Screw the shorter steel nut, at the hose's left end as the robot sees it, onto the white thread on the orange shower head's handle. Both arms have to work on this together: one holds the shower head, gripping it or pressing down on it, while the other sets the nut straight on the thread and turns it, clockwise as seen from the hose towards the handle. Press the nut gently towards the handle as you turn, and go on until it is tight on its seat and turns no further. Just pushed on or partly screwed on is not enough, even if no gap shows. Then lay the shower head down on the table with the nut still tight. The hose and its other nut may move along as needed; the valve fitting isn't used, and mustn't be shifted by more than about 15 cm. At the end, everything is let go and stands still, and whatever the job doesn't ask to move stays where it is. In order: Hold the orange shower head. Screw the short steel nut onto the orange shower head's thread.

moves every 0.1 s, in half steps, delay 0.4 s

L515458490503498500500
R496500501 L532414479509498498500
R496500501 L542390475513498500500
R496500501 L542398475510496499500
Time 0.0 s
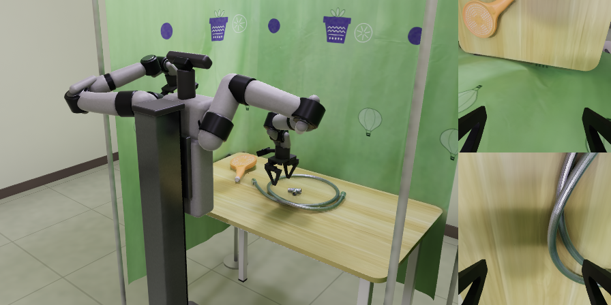C520 R549677652499600498566502575089e557588578 L451615705522595524441532426089e367592645

R496498501e500500500 L525440487508498501500e515440511
R496498501 L530444486508498501500
Re500500500 L519472489e513462512
L530442483505498503500
L540426479507494505500
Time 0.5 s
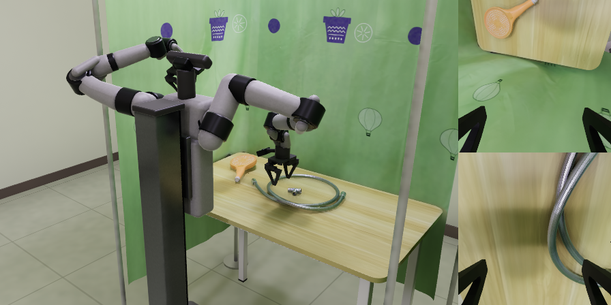C520 R549677652499600498566502575089e557588578 L458593700522593531443538427089e371576648

L556410471512494508500
L568428472513496515500
L574446477512496521500
L570492496512500527495
L560534510508504528495
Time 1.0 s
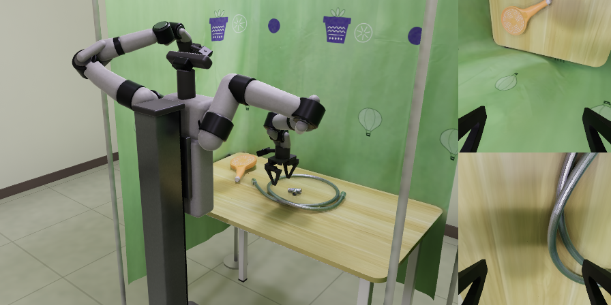C520 R549677652499600498566502575089e557588578 L466577696519590538445542428089e378561651

L544550515502502524500
L537552519501504520500e553472507
L533554524501508517500e545480504
L529562522500510518500
L522536510501508510500
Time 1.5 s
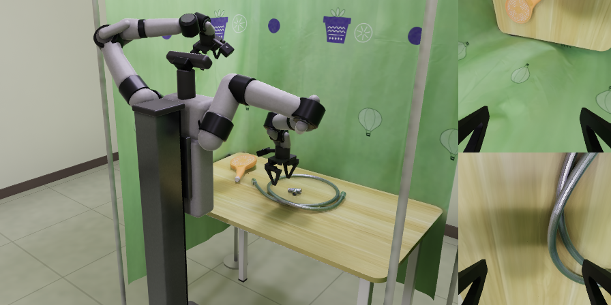C520 R549677652499600498566502575089e557588578 L481573694501589546438536430084e396543656

L517542514498508510500
L519556523496510511500
L522570526493512516500e542492519
L516546516496508511500e530492501
L517538514498510507500
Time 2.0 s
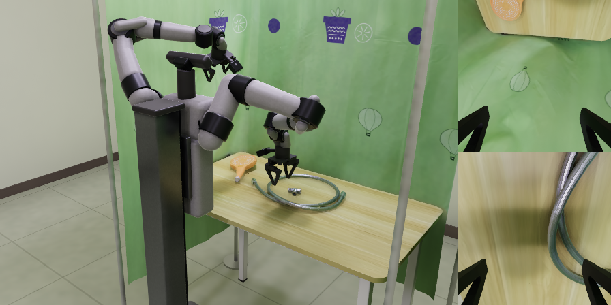C520 R549677652499600498566502575089e557588578 L487585699491588546430527434084e407539659

L524544519498514507500
L522564526493514514500
L513548518495508509500
L515542518495510507500
L521552525494514508500
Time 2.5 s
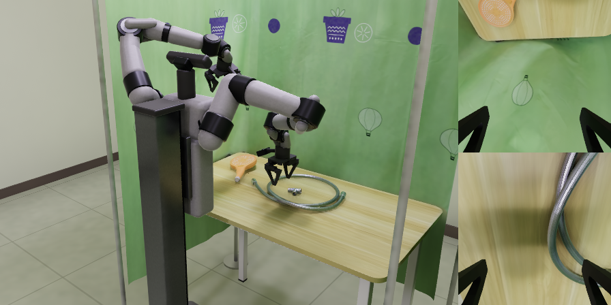C520 R549677652499600498566502575089e557588578 L490598704485589543422517439084e413538663

L522568529492516512500
L511548517494510508500
L516542516494512505495
L521552525492516506495e533512527
L522568529491518511500
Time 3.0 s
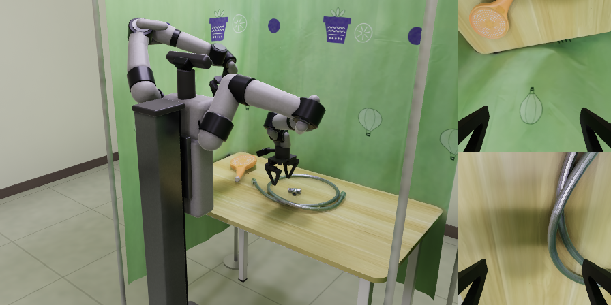C520 R549677652499600498566502575089e557588578 L494611710481590540416505447084e421539671

L513548515494510508500
L518544516491512505500
L522554523490518506500
L522568529488518507500
L512548514491512505500
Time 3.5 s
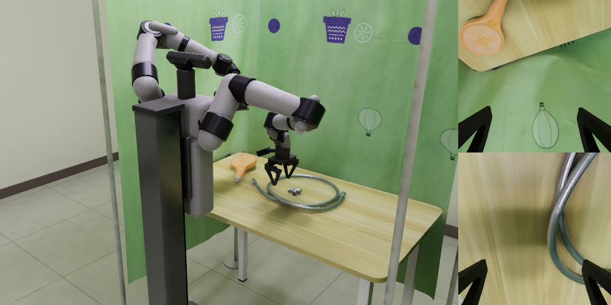C520 R549677652499600498566502575089e557588578 L496625715477591535410494456079e428542679

L514546514491512505500
L521554522488518505500
L523570525487520506500
L515548511490512503500
L517546511488512502500
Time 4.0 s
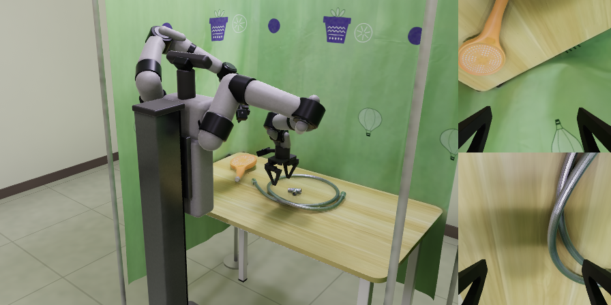C520 R549677652499600498566502575089e557588578 L499637720474592530407484468079e434547687

L524556519487516503500
L523570525484518503500
L523574515481520503500
L526572515482518500500
L526572515482518500500
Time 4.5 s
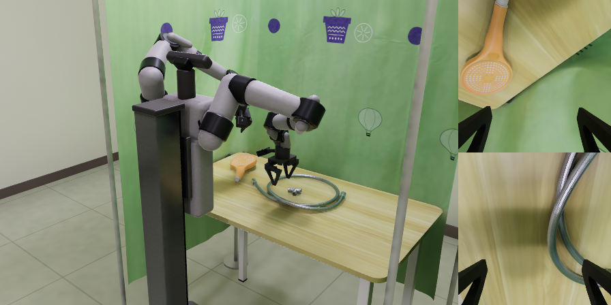C520 R549677652499600498566502575089e557588578 L502649726473593525404477483079e440555694

L518546506489512499500
L518546503489510499495
L523556509485514497495
L525570511483512496500
L511556501487508497500
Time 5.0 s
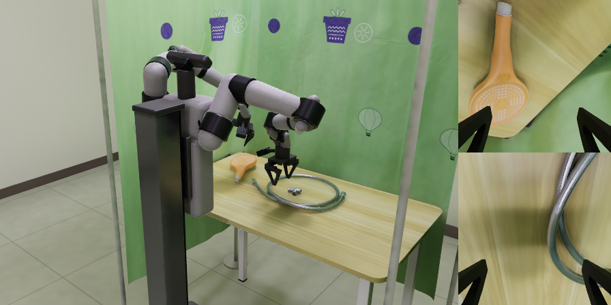C520 R549677652499600498566502575089e557588578 L506668732472595514404471501079e448569703

L515544496489506496500
L522534498489506493500
L518532500491504492500
L510532497492504496500
L510526497493502495500
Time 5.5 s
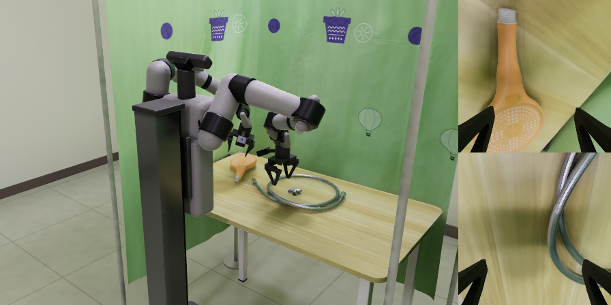C520 R549677652499600498566502575089e557588578 L508680734473596507405472513074e452579706

L515518496495502494500
L513516497496502495500
L512516498496502495500
L513516497495502497500
L513514497495502497500
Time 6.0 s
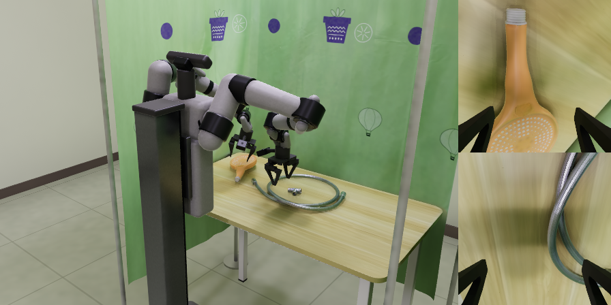C520 R549677652499600498566502575089e557588578 L510686735475597503405475517074e455585708

L510510497
L509506495
L509502495
L510500497
L509500498
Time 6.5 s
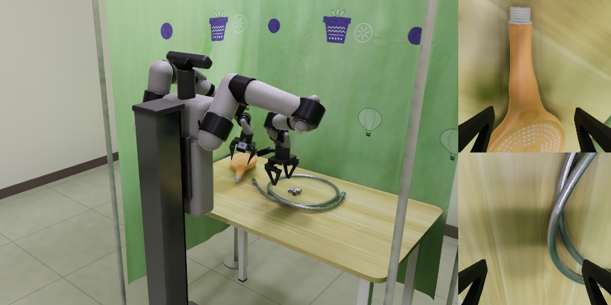C520 R549677652499600498566502575089e557588578 L511689735476597500405476520074e457588708

L509500498
L506500498
L503500497
hold
hold
L505522503500500500488
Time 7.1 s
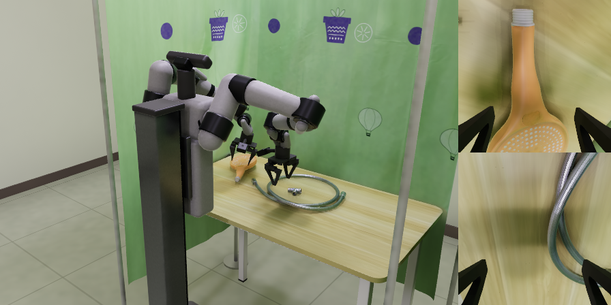C520 R549677652499600498566502575089e557588578 L511690735477597500405477520074e457589708

L508538506500500500488
L503536500500500500494
L497530497497500500492
L496526501500500500492
L495524504500500500495
L494524500
L494520500
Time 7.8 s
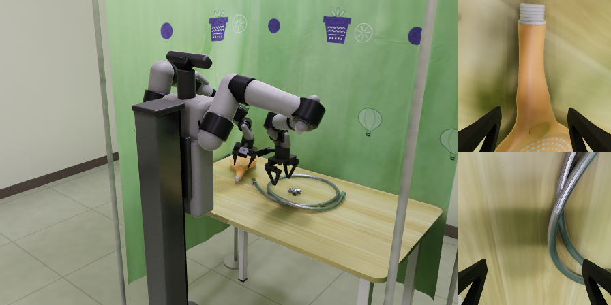C520 R549677652499600498566502575089e557588578 L512696735477597499405478520059e459593708

L498510501
L498508501
L498512501
L496514501
L496514498
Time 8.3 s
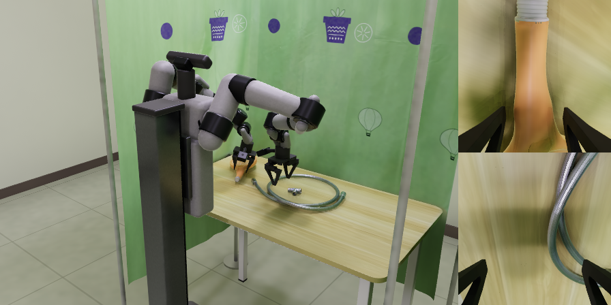C520 R549677652499600498566502575089e557588578 L512701736478597499404478520053e460597708

L497506500500500500460
L498502501500500500460
L498500501501500502463
L498500501501500502464
L498500501501500502464
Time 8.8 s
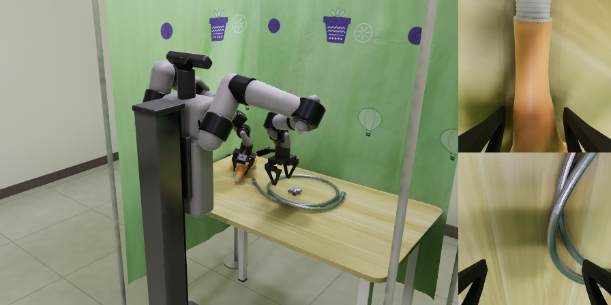C520 R549677652499600498566502575089e557588578 L511703736478597499404478520038e461598707

L498500501501500502464
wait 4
R496504511507504502500 L498496501
R491506523513506503500 L498492501
R486508527514508504500 L497490500
R485508520512506505500 L498488501
R487508524514506504492e501498510 L497482503
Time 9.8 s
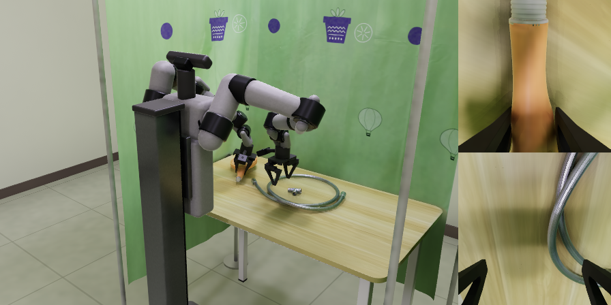C520 R549677652499600499566501575089e557589578 L512703736478598500404478520038e461598707

R485508526514508504492e500496513 L497478503
R492504531515508503500 L497476503
R493502535515506503500 L497476503
R491506521511504504500 L497482503
R485510520511504504500 L497478503
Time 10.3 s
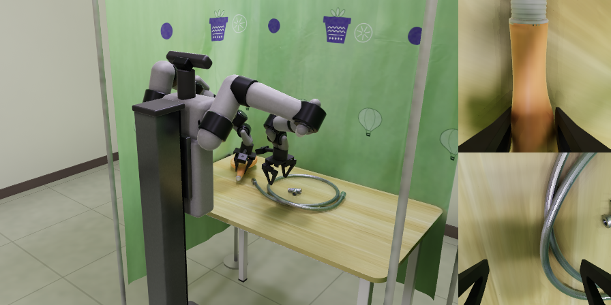C520 R546679658496599511571495570083e558592578 L512702736478598500404478520038e460597708

R489508525514508504500e502500512 L497474503
R486508527515508506500e500498513 L497468505
R492504531515508503500 L497468505500496500490
R496500527511506501500 L497476503
R491506521511506504491 L494476505500496500490
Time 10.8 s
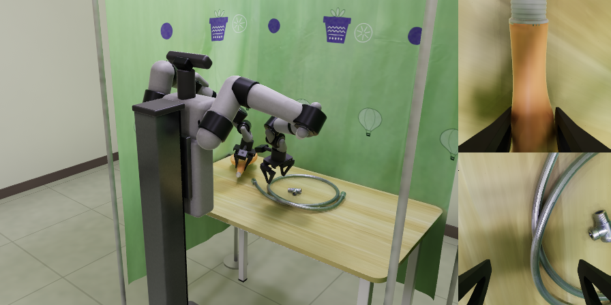C520 R543680665494597524576488564081e559594579 L512697736478597500404478520038e459594708

R490510522514506504491 L494470505498492501490
R489510525514506504500e502506512 L493464511500490503490
R489508525512508505500e502504514 L495464512501490502490
R492504525513506503500 L498468507500492500490
R492502528514506501500 L498470507500492500490
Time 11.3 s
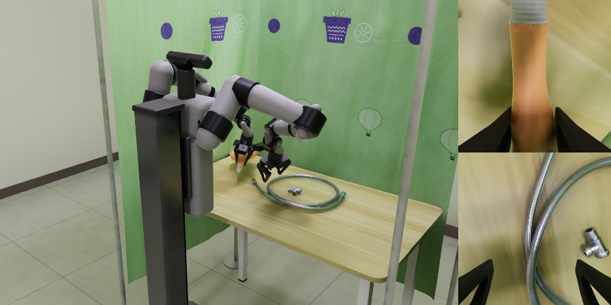C520 R541681671494594534579483559074e559596581 L511692736478598499404479518038e457590708

R491508526514508504500 L496472508500488500490
R488510529515508506500 L496472511498488501490
R489508527514508504500e502516514 L496470511498488501490
R491506521511506504500e500508513 L501476507500490500490
R491506521511506504491 L497478513500490500490
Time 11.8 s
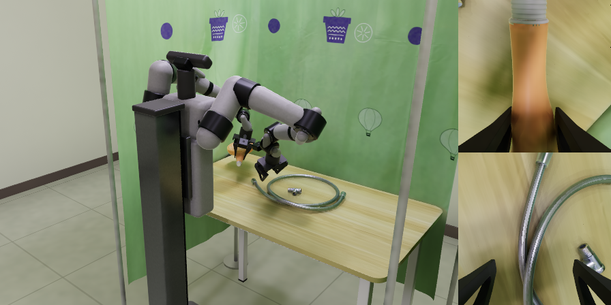C520 R539682677494589546583479552072e560599583 L510685738477597497403477510038e455587708

R492504528514508504491 L496478511500488500490
R485510526512508505500 L498476510500488500490
R488510529514508504500 L495474512500488500490
R492506522511506504500 L496478508498490501490
R491508521511506504500 L498480507498490501490
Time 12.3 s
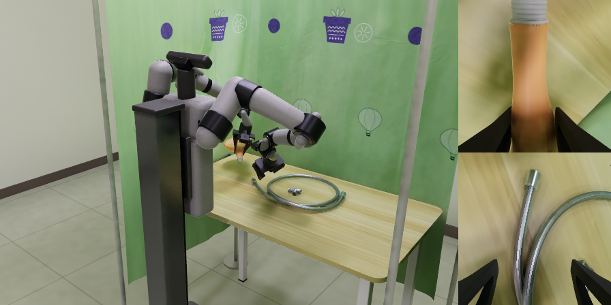C520 R537683683494583556586476544066e560603585 L510681740476597495403476502038e454585708

R493506526515508503500 L499478508500488500490
R489508527517510504500 L497476513500488500490
R489508527514508504500 L496474514500488500490
R492508522510506502500 L499478508500490500490
R494506524510506502491e491542502 L498480510500490500490
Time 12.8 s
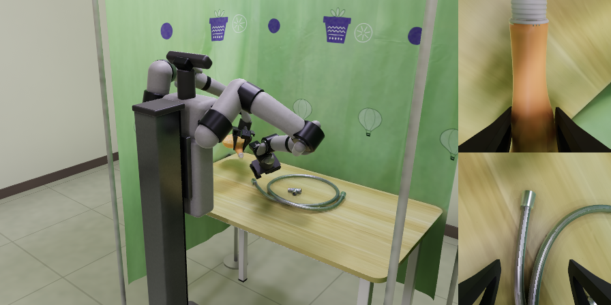C520 R534685689495576565590475537063e559610586 L509677741476597492403475493037e453583708

R492508525513506503491e487550500 L498480510500490500490
R484514524511506504500 L496480511500490500490
R480516522509506505500 L496480511500492500490
R488510526510506502500 L498482510500492500490
R494506524510506502500e480550498 L496482508500492500490
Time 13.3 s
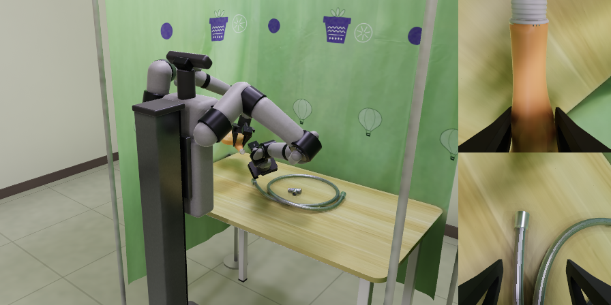C520 R533686695498568573592473528057e558619588 L509674743476597491404474485037e452581708

R495504519508504501500e479552491 L498484507500492500490
R485514510 L498488507
R478514508 L500490503
R486510512 L500492503
R492514509e479538494 L500492503
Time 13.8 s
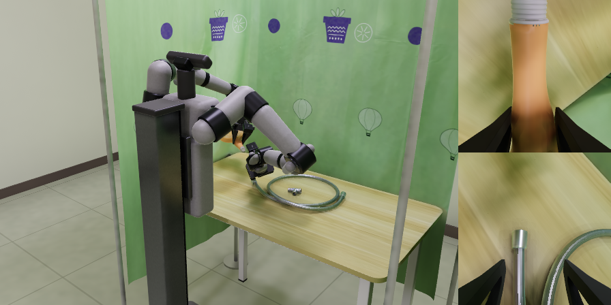C520 R531688701501561579594472521054e555629589 L508671744476596489406474480037e452580708

R492514506500500503500e475544489 L500492503
R488512505 L500494503
R484506506 L498496501
R492504509
R494504508e478532495
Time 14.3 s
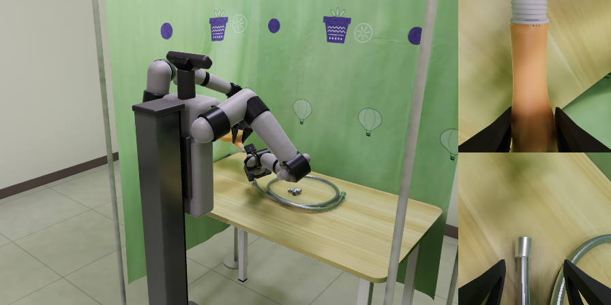C520 R529691704501560580594472520054e551636589 L508670745476596489406474479037e452580708

R495510507e472538492
R487510503
R485506507 Le509496495
R491504508503500500500 Le510496494
R492506506e477526498
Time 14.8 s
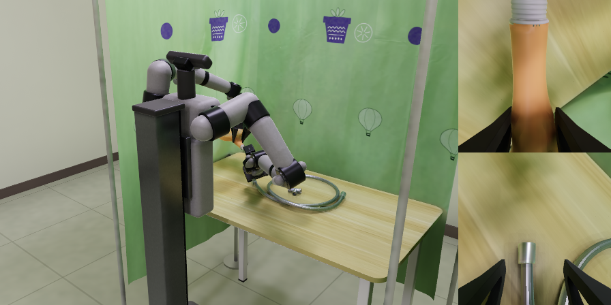C520 R528693706501560580594473520054e547642589 L508670745476596489406474478037e452580708

R495512504e473530496 L507502499
R491510505 L507500499
R491500505
R498498504
hold
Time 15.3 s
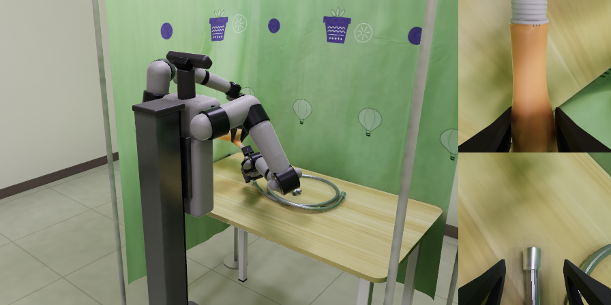C520 R526694707500559580594473520054e544647589 L507669745475596489406473477037e452579707

hold
hold
hold
R503506503500498500489
R504512507500498500489
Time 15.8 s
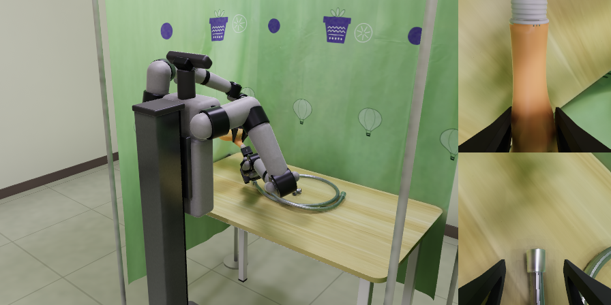C520 R525695708499559581594474520054e542649589 L508669745476596489406474478037e453579707

R505514509500496500494
R506510510
R506508508e487512500
R505506509502498499493e486514499
R498510504500498500493
R494512502
R498512501
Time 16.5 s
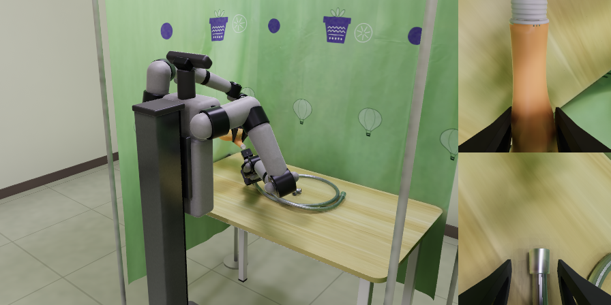C520 R525698709497560580594474523043e542650590 L508669745476596489406474478037e453579707

R497512503
R497512503
R497512503
R498510501
R497510503e489510499
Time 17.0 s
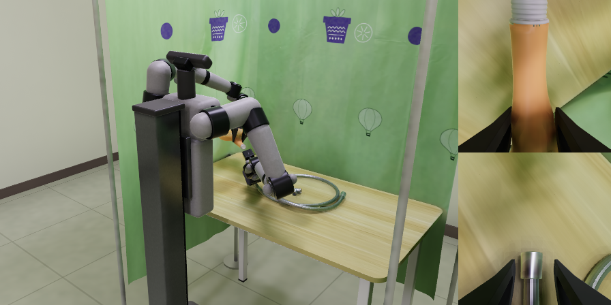C520 R527699711498560580593473523036e540651590 L508669745476596489406474478037e453579707

R498512501e489512499
R498514501
R500510500
R501504502501500502464
R501502502501500502464
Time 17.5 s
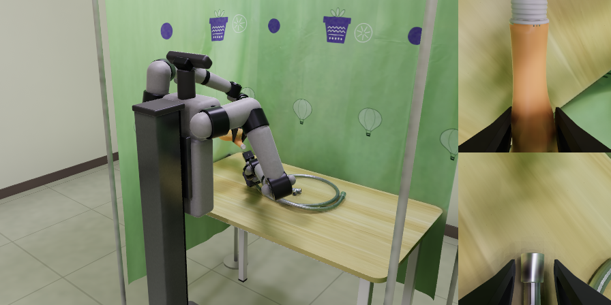C520 R527701711497560580593473523036e539652591 L508669745476596489406474478037e453579707

R500504500500500500478
R499502498500500500478
R499502498498500501478
hold
hold
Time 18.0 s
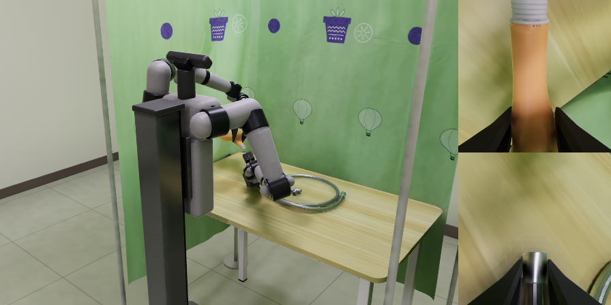C520 R527703712497559580594473523023e538653591 L508669745476596489406474478037e453579707

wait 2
R500490497502498496490 L500504494496496501490
R500478497504498489490 L498508488494494502490
R503476497503498487490 L497512487494494502490
R503470497504496486490 L497510487495494504490
R507464499506496482490 L496510485494496505490
R509462498507496481490 L496510485494496505490
R507466499507496481490 L498510486494496505490
R509464498509494474490 L497510484493492504490
R506462498511492467490 L500510482491490505490
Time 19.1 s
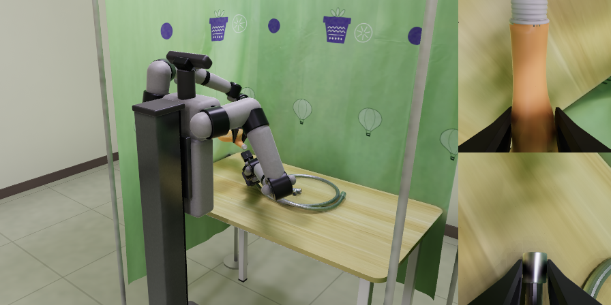C520 R526699711499558581591467525023e540652590 L508670744477596485407474474037e453580707

R507470499509494477490e504492492 L497508487494494505490
R508470501509494477490e504494492 L498510486493494504490
R506468498511492470490 L499512483493492504490
R502472493512490464490 L499512480491490505490e510506497
R506466498513490463490 L498512478490490506490
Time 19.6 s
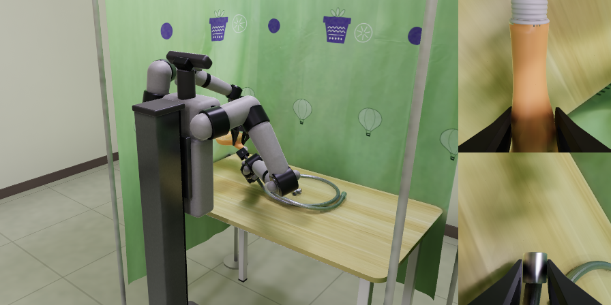C520 R527692710506553585580446528023e543647588 L508673741475595479409470471037e454581707

R507462502513490463490 L496514480490490506490
R506466500513490463490e508490494 L497512481491490505490
R506468498513490463490e502492490 L498512478491490505490
R503476495512490464490 L499512477490490506490
R498478494510488465490 L499514477490490506490
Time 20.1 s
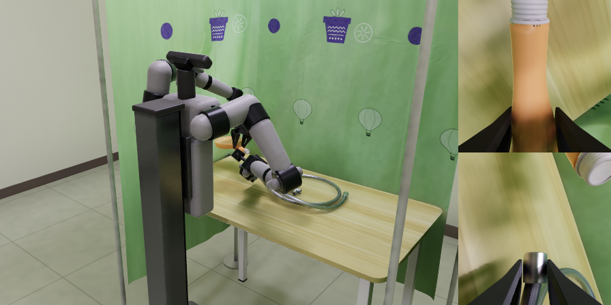C520 R528687709511544589561427529023e545644587 L509675737475593471412466466037e455583707

R500470497513488463490 L501512476490490503490
R509468498515490462490e505492493 L497508484493494504490
R506472498513490463490e501496489 L496504493e509500495
R502480496510490465490 L496502495
R500482494510488465490
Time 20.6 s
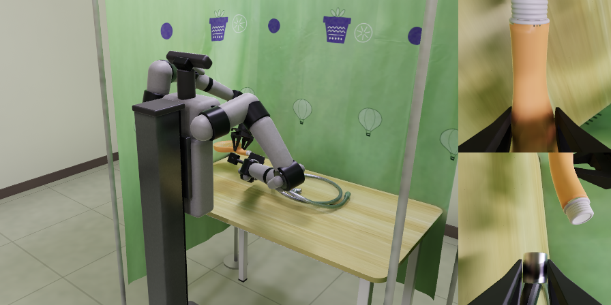C520 R528681708514532594533409526023e547642586 L509677733476590464416462461037e456585707

R499478496512488464490
R504472499513490466490e503494495
R503478500510494478490e498502491
R502486499509494479490
R497486497508492475490
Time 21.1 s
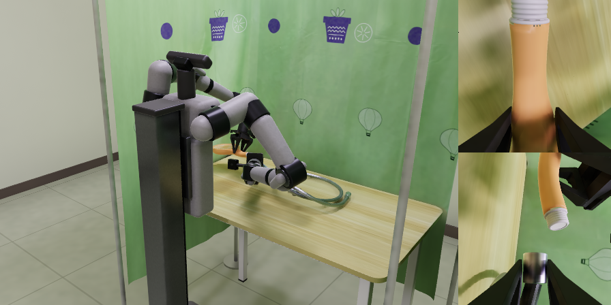C520 R528676707513519597500402519023e548639585 L508678732476589461418460460037e457585707

R500484497509492477490
R500480500509492477490
R498482501509492474490e498502494
R497482500509492474490e496504493
R498488501509492474490
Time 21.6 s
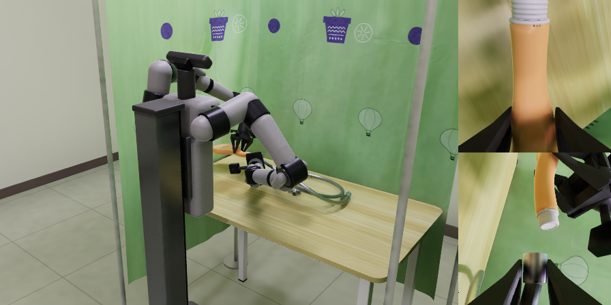C520 R529673706510509599478403511023e548638585 L509678732476589461418460460037e457585707

R494490502510490471490 Le510496494
R495490504508492478490 Le510494494
R494484508508494485490
R489488509508494485490
R489494509508494485490
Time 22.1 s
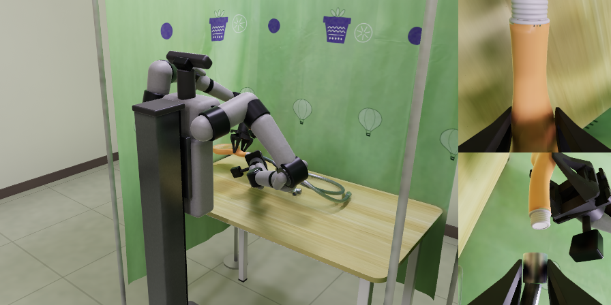C520 R528671706504501600456410503023e549638584 L509678731475588460418459460037e457585707

R488492510508494485490e493514504
R488490510508492485490e493514504
R495492507504496492490
R496494501
R498494501
